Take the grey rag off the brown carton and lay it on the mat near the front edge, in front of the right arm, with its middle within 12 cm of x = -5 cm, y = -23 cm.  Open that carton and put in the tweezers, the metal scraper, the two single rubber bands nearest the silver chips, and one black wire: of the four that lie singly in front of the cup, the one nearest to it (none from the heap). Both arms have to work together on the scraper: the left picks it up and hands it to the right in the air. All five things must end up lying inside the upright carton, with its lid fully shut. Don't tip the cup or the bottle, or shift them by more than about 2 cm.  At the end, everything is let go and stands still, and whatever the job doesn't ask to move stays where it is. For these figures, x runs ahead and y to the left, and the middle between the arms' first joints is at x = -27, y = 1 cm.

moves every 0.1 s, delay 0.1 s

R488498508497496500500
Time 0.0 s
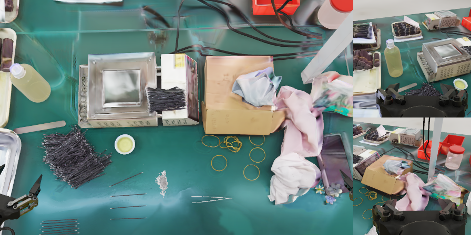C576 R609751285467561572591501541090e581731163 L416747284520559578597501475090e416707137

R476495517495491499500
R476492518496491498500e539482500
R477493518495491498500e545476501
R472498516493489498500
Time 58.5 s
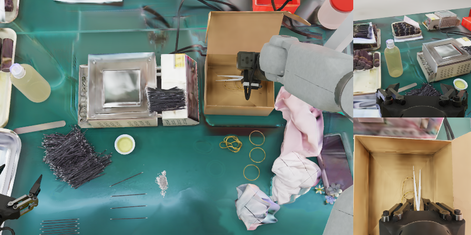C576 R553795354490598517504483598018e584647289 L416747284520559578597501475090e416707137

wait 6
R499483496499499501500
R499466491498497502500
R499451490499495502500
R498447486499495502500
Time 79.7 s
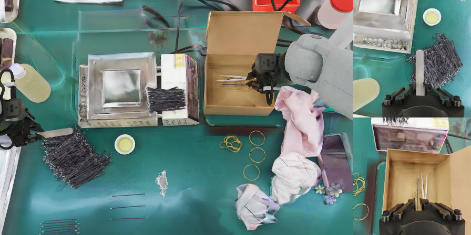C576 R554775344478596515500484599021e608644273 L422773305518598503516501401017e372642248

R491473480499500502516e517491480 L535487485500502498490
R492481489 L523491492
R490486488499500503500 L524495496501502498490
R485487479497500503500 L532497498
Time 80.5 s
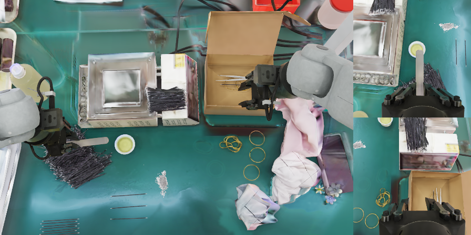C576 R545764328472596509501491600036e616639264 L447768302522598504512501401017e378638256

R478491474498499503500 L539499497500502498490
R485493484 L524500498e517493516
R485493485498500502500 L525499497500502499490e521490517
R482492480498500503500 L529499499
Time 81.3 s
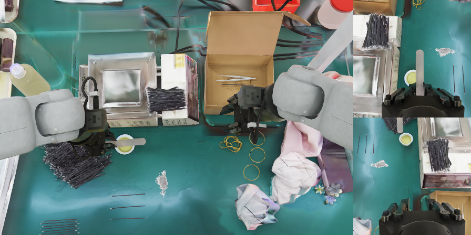C576 R532760311466594502500498600036e618639262 L471768301525597503509500400017e393636270

R479491476497499503500 L535499500501502500490
R486493486 L522500500
R490495490500500502500 L523500499500501499490
R490495490499500502500e497492501 L531499500e531491514
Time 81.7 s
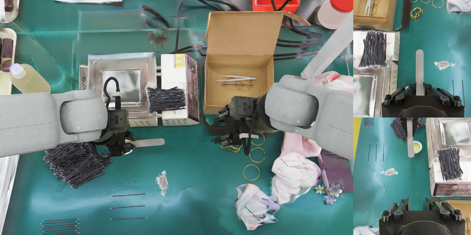C576 R527758305463593500500500600036e618638261 L482768301526597502508500400017e403634277

R488495487e495490502 L539498499500501498490e539489516
R494497493 L521499502
R497499496 L519500502501501499490
L526500500e525496508
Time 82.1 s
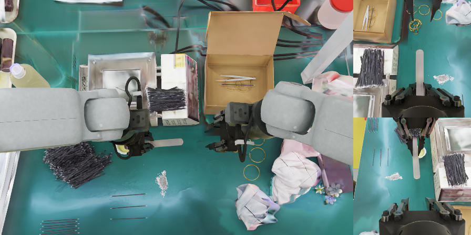C576 R525757302463593499499501600036e617636262 L493767301528596502507500400017e413632281

L527499498e527495508
Re495490502 L519499502501501499490
Re494489502 L515499502
L514499500
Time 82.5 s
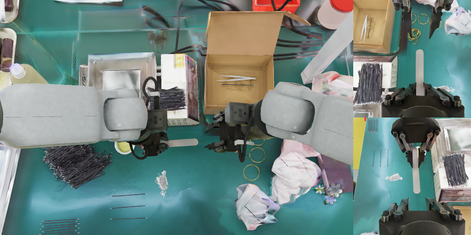C576 R525757302463593499499501600036e616635262 L500767301529596502505501400017e419632284

L512499500e513498503
L510500501e511497502
L506500502
Re495491502 L505500502
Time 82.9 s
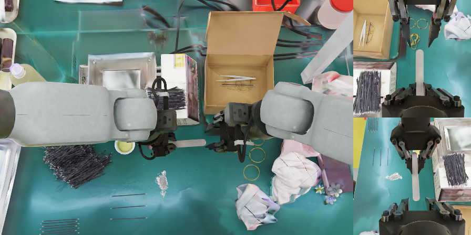C576 R525757302463593499499501600036e615634262 L504767301529596502505501400017e422632285

Re494491502 L506500500
L507499500
L507499500500501499490
L506500500
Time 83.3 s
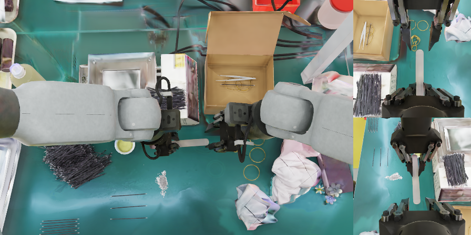C576 R525757302463593499499501600036e614632263 L506767301529596502505501400017e423632285

L503500500
hold
hold
hold
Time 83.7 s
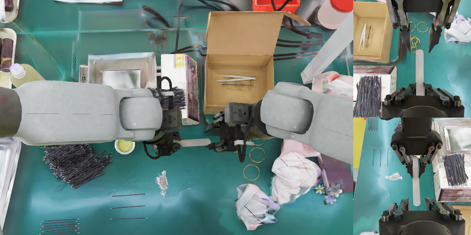C576 R525757302463593499499501600036e613632263 L507767301529596502505501400017e424632285

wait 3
R497508500
R493514500
R494514498
R494511498
R495510500
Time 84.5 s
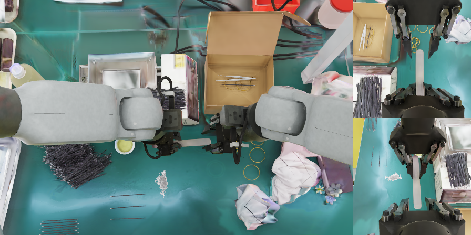C576 R522762302463593499499501600036e611634266 L507767301529596502505501400017e424632285

R495509499
R496508500
R496506500
R497505500
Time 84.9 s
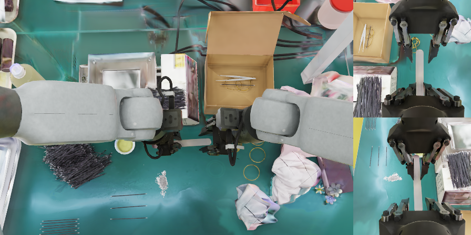C576 R521765301463593499499501600036e610636268 L507767301529596502505501400017e424632285

R497504500
R497505500
R497505501
R498503500500501501472
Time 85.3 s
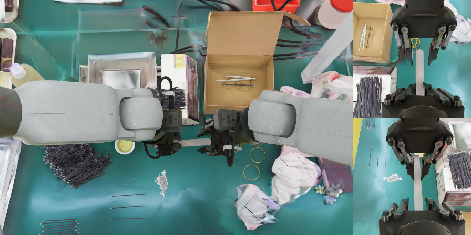C576 R520767301463593499499501600036e609637270 L507767301529596502505501400017e424632285

R499501501500501501472
R499500500499500500482e497497502
R499500499499500500493e497497502
R500500499500500500493
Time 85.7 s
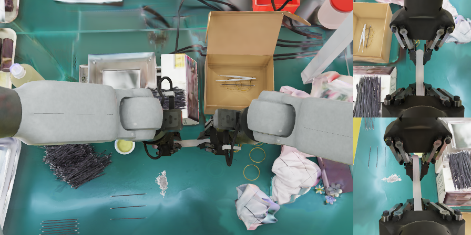C576 R520767301463593499500501600017e609637270 L507767301529596502504501400017e424632285

R500500499500500500492
R500500499
R500500500
R500500500
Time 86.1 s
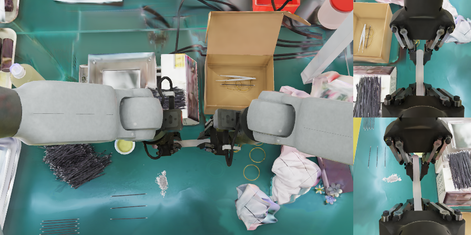C576 R520767301463593499500501600017e609636270 L507767301529596502504501400017e424632285

R500500500
R500500499 L500500500500500500524
R500500499 L499499500500500500524
R500500500 L493486500500500500519
L486473500500500500506
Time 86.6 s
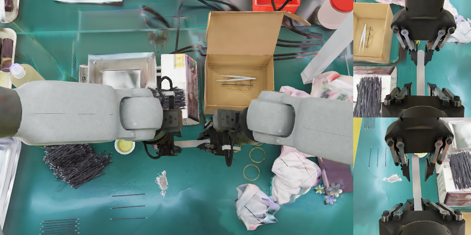C576 R520767301463593499500501600017e609636270 L506765301530595502505501400039e423630284

L490480500
R508497508 L483488498
R516494516501500499490 L471489496e484482485
R520492521503501498490 L466487499e482479482
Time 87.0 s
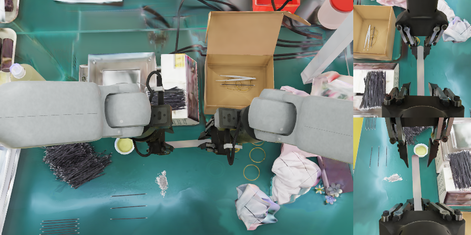C576 R523766303463593498499501600017e609635269 L499757301530595503505501400040e416624279

R521491523503502498490 L465490498
R524490524502502498490 L463493498
R526490527502501498490 L463494498
R526490528503501498490 L467495498
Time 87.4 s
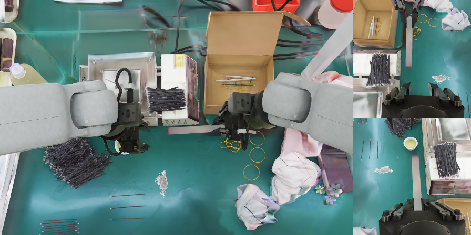C576 R531762312466594501500499600017e611633266 L485754301530595503504501400040e408618272

R527491528503502497490 L470495498
R526492525502502498490 L472496497
R526493526502501498490 L484498498
R528495527502502497490 L495500498
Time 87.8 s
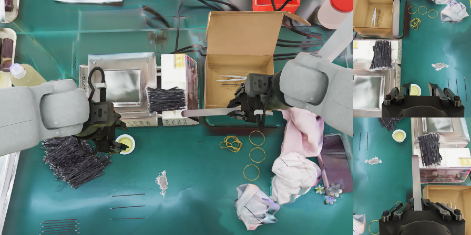C576 R541759322469595504501496600017e612631264 L475752301530595503505501400040e401616266

R526496527503502497490e504504497 L499500497
R526499526503501498490e504507499 L499500498
R526501526502501499490 L499500498e505496500
R526503525502502498490 Le505496501
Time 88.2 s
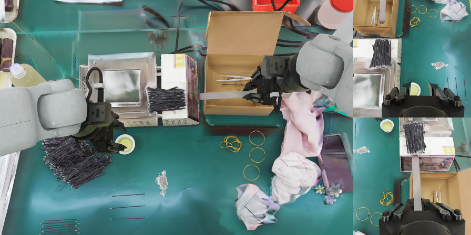C576 R551758333471595508502492600017e612633265 L475752300530595502504501400040e401616266

R523514522501502497490
R519524518
R517527515500500498490
R510531509
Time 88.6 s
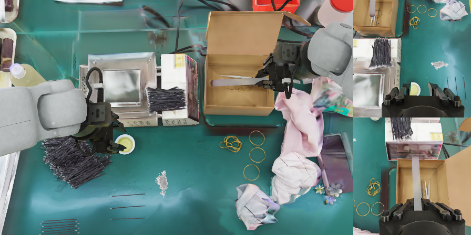C576 R559765341474596510504491600017e611637268 L475752300530596502504501400040e402615266

R503535506e497523512
R501536502e498525512
R500534502
R500531502
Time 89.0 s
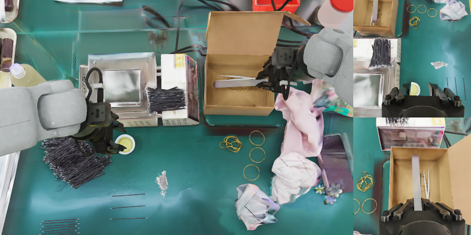C576 R560778344474596510504491599017e609644273 L474752300530596502505501400040e402615266

R500526501
R500521501
R499515501
R499512502
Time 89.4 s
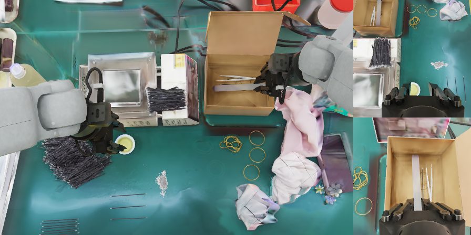C576 R560787344475596510504491600017e606650276 L475752300530595502505501400040e402615266

R499510502
R499509502
R498507501
R499506501
